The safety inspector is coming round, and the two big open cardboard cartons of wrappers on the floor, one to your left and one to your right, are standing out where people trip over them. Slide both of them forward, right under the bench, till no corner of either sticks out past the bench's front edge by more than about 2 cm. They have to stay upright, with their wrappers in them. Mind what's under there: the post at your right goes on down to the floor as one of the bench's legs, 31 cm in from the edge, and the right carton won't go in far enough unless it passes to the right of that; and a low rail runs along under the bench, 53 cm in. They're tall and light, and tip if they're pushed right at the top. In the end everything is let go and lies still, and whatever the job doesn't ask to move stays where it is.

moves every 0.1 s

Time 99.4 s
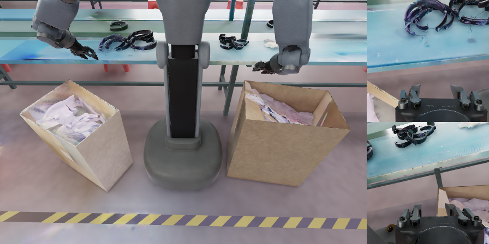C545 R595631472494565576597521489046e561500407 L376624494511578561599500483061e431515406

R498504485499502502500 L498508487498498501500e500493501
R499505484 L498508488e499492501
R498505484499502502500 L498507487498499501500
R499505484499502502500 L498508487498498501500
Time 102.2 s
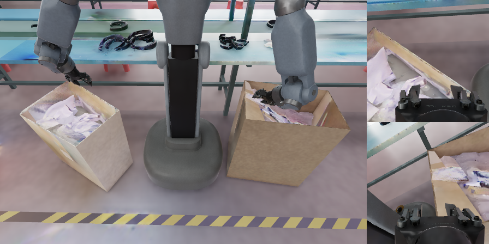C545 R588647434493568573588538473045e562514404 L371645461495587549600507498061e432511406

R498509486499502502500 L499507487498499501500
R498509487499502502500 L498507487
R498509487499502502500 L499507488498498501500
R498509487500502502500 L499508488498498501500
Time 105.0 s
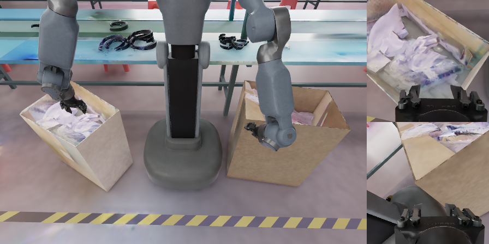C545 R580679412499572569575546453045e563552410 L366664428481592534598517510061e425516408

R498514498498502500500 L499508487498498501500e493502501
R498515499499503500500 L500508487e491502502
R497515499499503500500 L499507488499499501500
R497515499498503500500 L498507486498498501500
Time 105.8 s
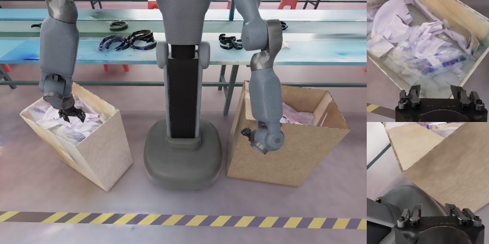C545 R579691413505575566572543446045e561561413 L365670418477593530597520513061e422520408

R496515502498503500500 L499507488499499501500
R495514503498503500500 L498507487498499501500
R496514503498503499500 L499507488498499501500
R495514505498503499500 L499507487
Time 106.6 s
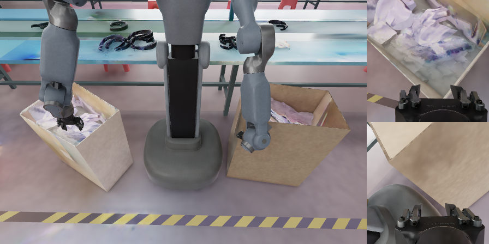C545 R577702415513579560567537436045e558564415 L364675408474593525596523515061e421525409

R495514508498503499500 L499508488499499501500
R495514508498503499500e501502501 L499508488499498501500
R496513508498503499500e502501501 L500507487
R496512509497502499500 L500506487498499501500
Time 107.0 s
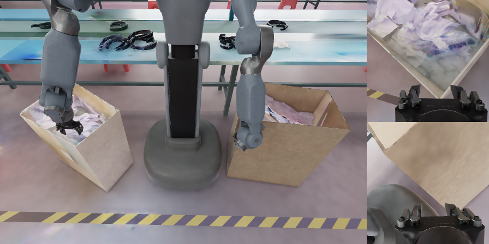C545 R576707417516581557565534432045e557565415 L363678405472593524596524516061e421528409

R498511509497503498500 L500507488
R496509509498503498500 L500507490499499501500
R495509506498503499500 L500506490
R496508506498502499500 L501505490499499501500
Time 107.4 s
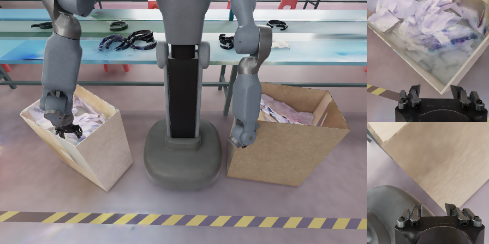C545 R576712420522583551563529428045e556565415 L362680400471593522595526517061e421531409

R497508506498502499500 L501504491
R496507507 L501504493e496503501
R496506506499502499500 L500504494499499500500e496503502
R497506504e504501501 L499504495
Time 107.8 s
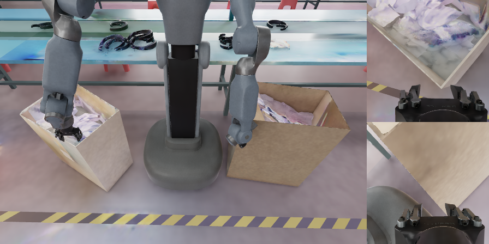C545 R575714422525584549561526425045e555566415 L362682397470593521595527517061e421533409

R497505505499501500500e506501501 L499503496
R499505503498501500500 L499503495
R499504504 L500503495499499501500
R498502502499500499500 L500502497
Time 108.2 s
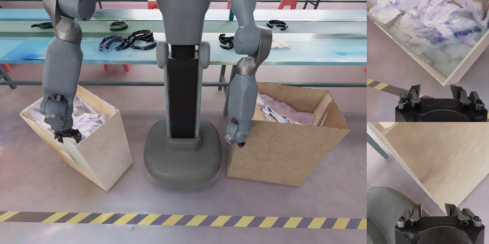C545 R575716423526584547560524424045e556566416 L362683395469593520594528518061e421534409

R498503502 L502502498
R497504503499501500500 L501503498
R498504503499502499500 L501503496
R497504505499502499500 L502503496
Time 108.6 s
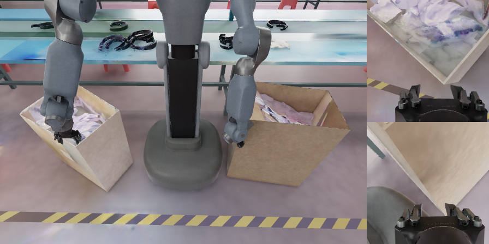C545 R575717423528585545559521422045e556566416 L361683394468593520594528518061e421536409

R496504505e505501501 L502503496
R497504505499501500500e507502502 L502503496
R499505504498501499500 L501503495499499500500
R500504505 L501503496
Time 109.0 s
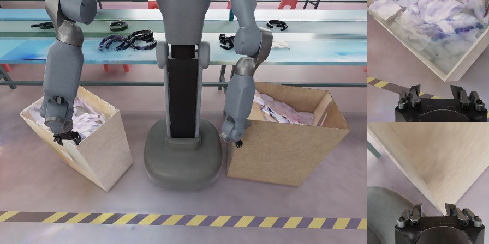C545 R575719424530586542558519420045e557567416 L361684393468593519594528518061e421537410

R498502504 L501502498
R498500502 L501501499
hold
hold
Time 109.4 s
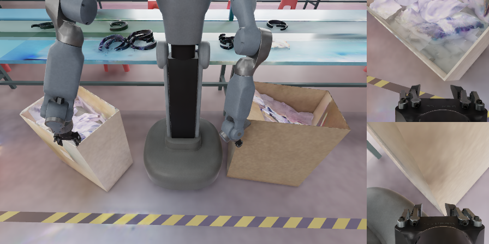C545 R575719425530585542557519420045e557567416 L361684392468593519594528518061e421537410

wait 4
R504499503 L502506500
R509499506 L504512500
R512498508 L505515500
R512498508 L503512499
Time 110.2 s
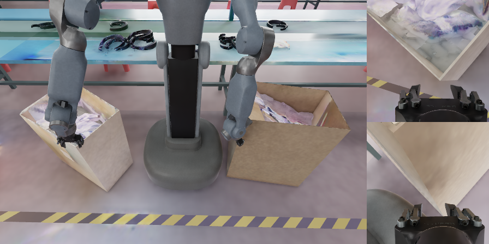C545 R577719427530586542557519420045e559566416 L363689393468593519594528519061e421541410

R510499506 L502512498
R509500506 L502513498
R509500506 L502515499
R509499506 L502514499
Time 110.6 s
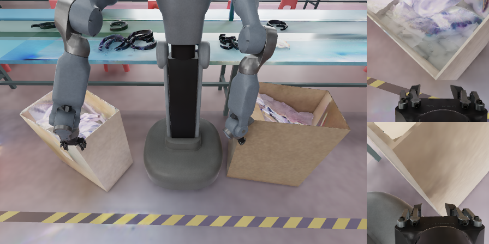C545 R580719429530586542557519420045e561565416 L364695393468593519594528519061e422547412

R508499504 L501510499
R507499503e509499501 L500510499
R508499503e510499501 L500512500
R507499505 L500514501
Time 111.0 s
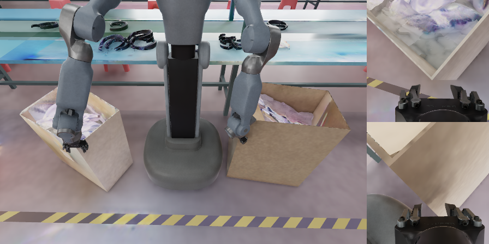C545 R582718430530586542558519420045e563565416 L364699393468593519594528519061e422553414

R507500505 L499514501
R505500503 L499509500
R508499503499499499500 L498509502
R511498505 L497511503
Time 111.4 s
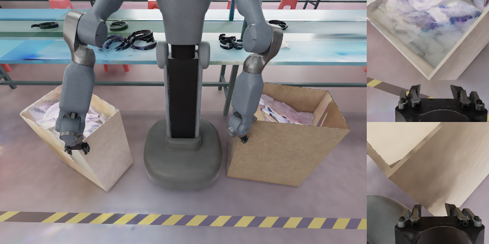C545 R583718431530586541558518421045e565564416 L364704393468593518594529519061e421558416

R513497507500500498500 L497514506
R514497508 L497509504
R518496510500500497500 L498505504
R522496511500500497500 L497504504
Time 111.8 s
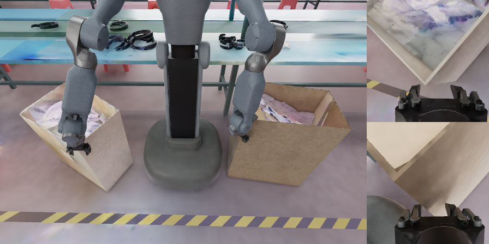C545 R585718432530587540558516420046e566562415 L364708395468593518594528519061e421562418

R524495513500500496500 L496506507
R522496511500501496500 L496505507
R522495512501501496500 L496502505
R523495512501500496500 L496501505
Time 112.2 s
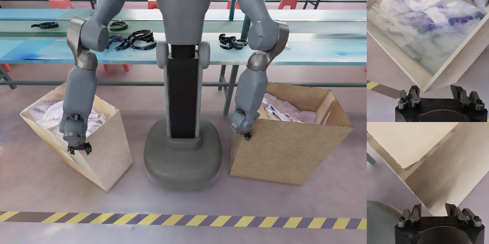C545 R589717434532586539558514420046e568561415 L364709397468593518594528519061e420563419

R526494513501500495500 L496500507
R526494513501500495500 L497500506
R521495511501500496500 L497499504
R521495511501501496500 L497498506
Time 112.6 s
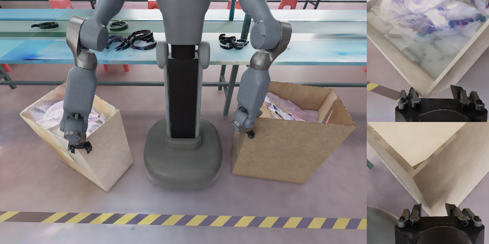C545 R595716436535585538559511420046e571561415 L363710399468593518594528519061e420562419

R522495511501501496500 L497497509501500500500
R523495512501500496500 L497497511
R522495511501500497500 L497498515502500500500
R520495510 L497497520503500500500
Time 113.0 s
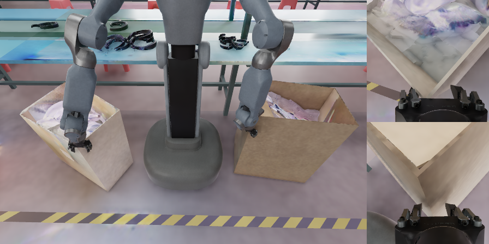C545 R599715438537585538559510420047e572560415 L363709402468593518594528520061e420560418

R518496509e500499499 L496498518503501500500
R514497501e496500499 L495497518504500500500
R510497494 L494496521504500500500
R507498488 L493496524504500500500
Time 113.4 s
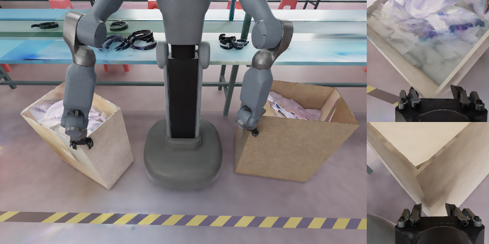C545 R601714439537584540559511420046e571560415 L364708406470593520594526521061e420558417

R507499489 L492497519503500500500
R506500485499501498506 L491496519503500501500
R506499483499501498506 L491495522504500501500
R505499480 L491494525505500501500
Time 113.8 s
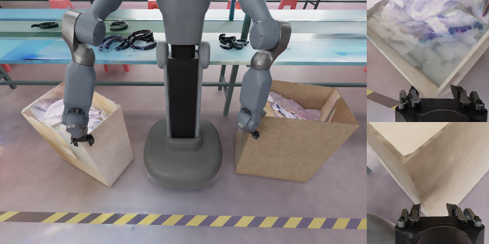C545 R600714434538584539559510420051e569561415 L364707411470593523594525522061e420556416

R504499482 L491494524504500500500
R504500486 L492496518503501500500
R507500486498500499540 L491495519503501501500
R509500485498499498540 L491495520504500501500
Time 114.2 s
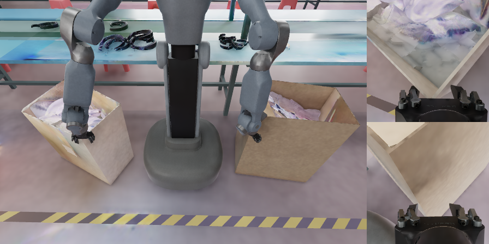C545 R601714429539584538560509420072e568561415 L364707415472593525595523523061e419555416

R508500484498498498540 L491494523504500501500
R507501485498498499521 L491494523504500500500
R504501491499499499510 L491495517503500501500
R509501495498497498500 L490495517503500501500
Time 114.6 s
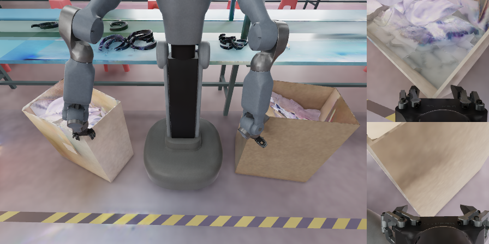C545 R602714424539584537562506422102e569562415 L363706420472592527595521525061e419554415

R513501497497496498500 L491495519503500501500
R518501495497495498500 L491495522504500501500
R517501495497495498500e503503502 L491494523504500501500
R515502495496495498500e501502502 L491494522504500500500
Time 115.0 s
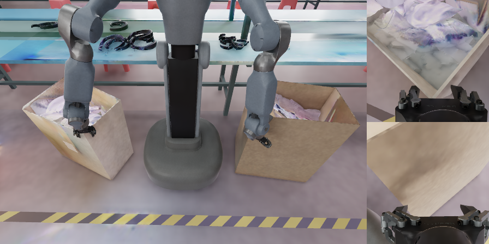C545 R608715422538585536568501426102e571563416 L363705424473592529594520526061e419553415

R517501496496496497500 L491494522504500500500
R517501497496495497500 L490494521503500501500
R519501498496494496500 L491494522504500501500
R517502498495494496500 L491494523504500501500
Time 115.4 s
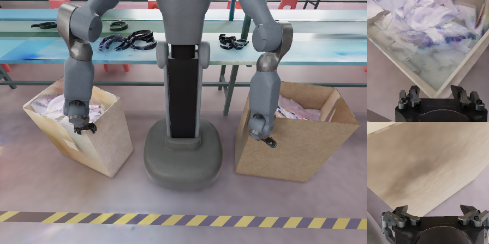C545 R614715421540585534573493432102e573563417 L363704429473591531594518527062e419552415

R515502499496495497500 L491494521504500501500
R515501500496495498500 L491494522504500501500
R516501499495494497500 L491494523504500500500
R517501500495493497500e504502502 L491493524504500500500
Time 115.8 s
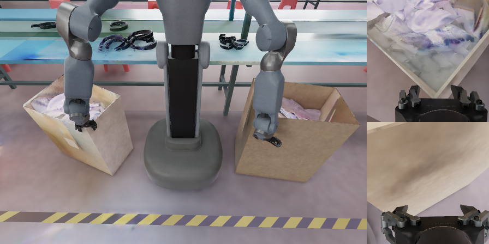C545 R619716420540586532578486439102e577563419 L362703434474590534594517529062e418552415

R515502500496493497500e502503502 L491493525504500501500
R515500498497497497500 L492494520503500501500
R514501499496496497500 L492494519503499501500
R515501500495494497500 L492493521504499501500
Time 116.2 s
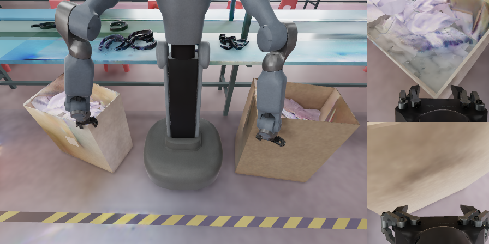C545 R624716419541586530581481445102e578564419 L362702439474590535594515530062e418551414

R516502501495493497500 L491493524505500501500e493497501
R517501500495493497500 L492493523504500501500e493497502
R513501499497496498500e500503502 L493494518
R513501499497496498500e498503501 L494495518503499500500
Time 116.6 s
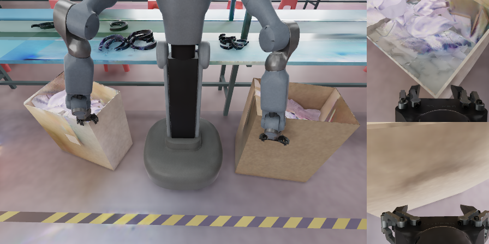C545 R630717420541587529585474454102e581565421 L362701445474589538594514532062e417550415

R515501498496496497500 L493494520504499500500
R518501499495495496500 L492493524504500501500
R518501500495494496500 L492493525504500501500
R513501500496495497500 L492493521504500501500
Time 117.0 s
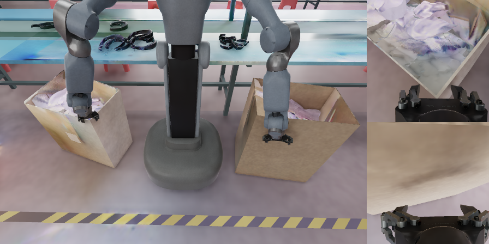C545 R635717419543586526587468463102e583566422 L362700450474588540593512534062e417550415

R514501499496495498500 L491494518504500501500
R516501499496495498500 L492494518503500501500
R519500499496495497500 L492494521503499501500
R517501499496495497500e501506505 L491493523504499501500
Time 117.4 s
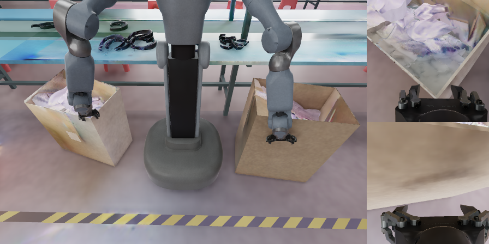C545 R641718419544586525589463471102e585567424 L362699454474587542593511535062e417550415

R516501499496495497500e501506505 L491493521504500501500
R517501498496496497500 L492494518503500501500
R518501498496496497500 L493494517503500501500
R519500499497496497500 L493494517503500501500
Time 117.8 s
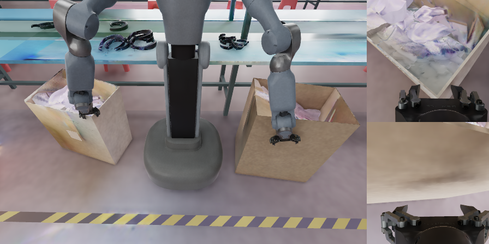C545 R646718418545586523589459478102e586569426 L361698457474586543593510536062e417550415

R517501498497496498500 L492495516503500501500
R518501498496496498500 L492495516503500501500
R518500500497497498500 L493495515
R518500500 L493495516
